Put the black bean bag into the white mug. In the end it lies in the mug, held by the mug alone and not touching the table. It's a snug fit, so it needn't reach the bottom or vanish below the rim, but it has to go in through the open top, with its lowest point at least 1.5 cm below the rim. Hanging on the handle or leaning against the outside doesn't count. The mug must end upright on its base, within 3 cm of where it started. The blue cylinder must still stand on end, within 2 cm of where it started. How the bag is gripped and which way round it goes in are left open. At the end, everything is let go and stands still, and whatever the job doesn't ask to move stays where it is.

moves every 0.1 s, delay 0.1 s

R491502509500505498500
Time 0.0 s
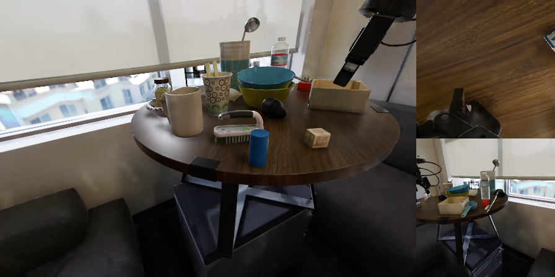C529 R563526342470595508442488419089e662446249

R483503517499510497500
R475504525499516494500
R471504531498520492500
R470505534498523491500
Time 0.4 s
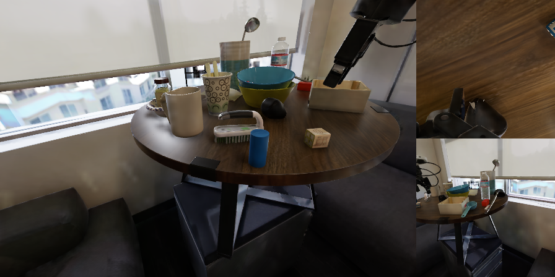C529 R559527344473596510434489425089e658444251

R471505536498524491500
R472505536498524491500
R473504534499522491500
R478502528499517493500
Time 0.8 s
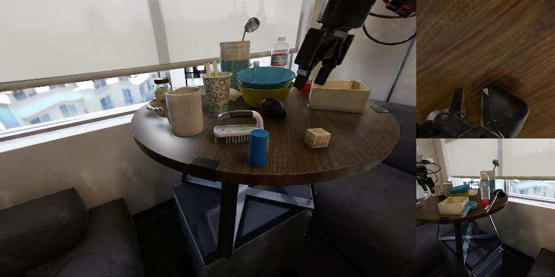C529 R551529352485598513417494445089e643437260

R481501524499513494500
R485500521499511495500
R488499518499509496500
R491498515499508496500
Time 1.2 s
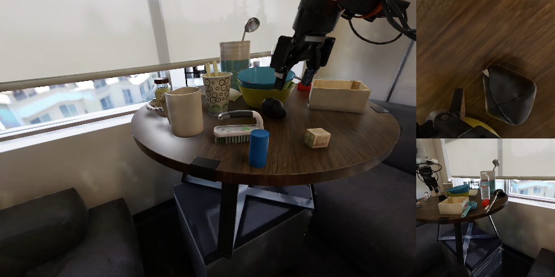C529 R545530358489599513411496455089e635434266

R492498513499507496500
R493498512500506496500
R493498512500506496500
R494498511500505496500
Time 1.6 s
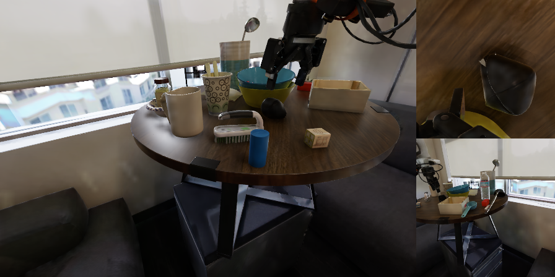C529 R543530360492599513408498461089e631433270

R496498510499504497500
R498497508499503497500
R499497506500502497500
R500496504
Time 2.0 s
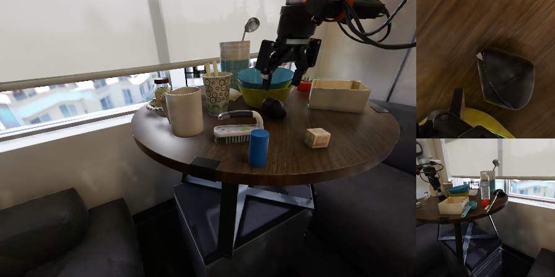C529 R542531362493599513407498463089e629433272

R501496503
R501496503
R501497503
R500498503
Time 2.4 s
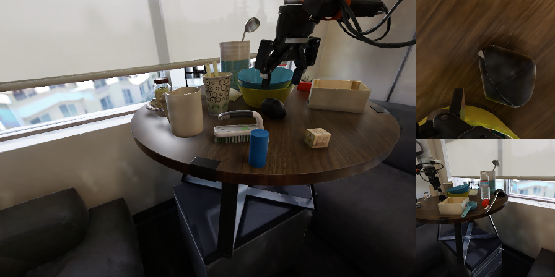C529 R542530362495599513407500464089e629433272

hold
hold
hold
hold
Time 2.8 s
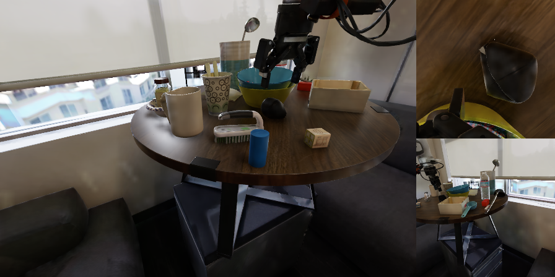C529 R542530363496599513407501464089e628433273

hold
hold
R500508502500499501483
R500516505500498501483
R500517506500498501485
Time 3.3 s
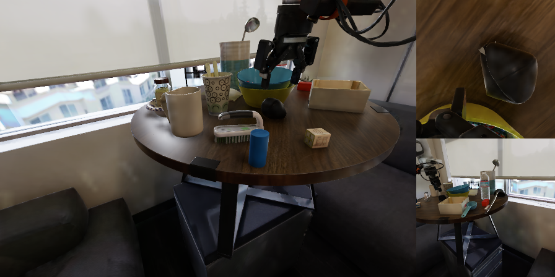C529 R542531363496599513407501464076e628433274

R499520507
R499520506501498501500
R500519505502497502500
R500517504502498502500
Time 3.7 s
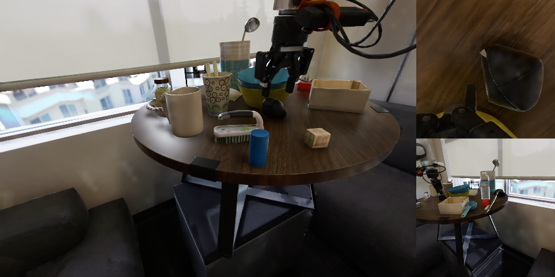C529 R541535364497599512407501464072e626433276

R501515503502498502500
R501514502502498502500
R501511502502498502500
R501511502
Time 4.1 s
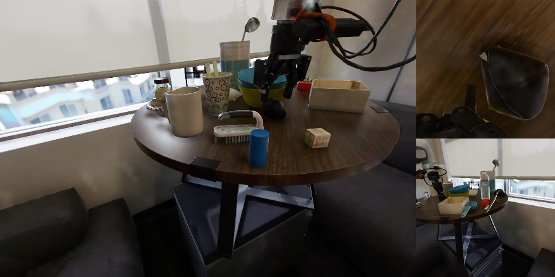C529 R541539365496599512407501463072e625433278

R501511502
R501510502
R501508502
R501506501
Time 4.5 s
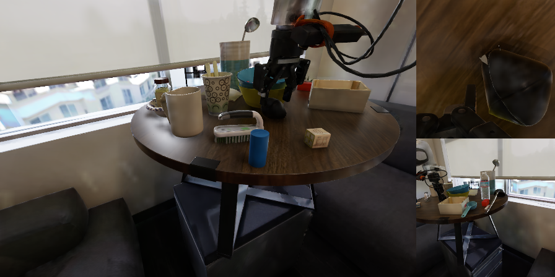C529 R541541365496599512407501463072e624433279

R501504501502499502460
R501503501502499502460
R502503500501499501460
R503501500501499500460
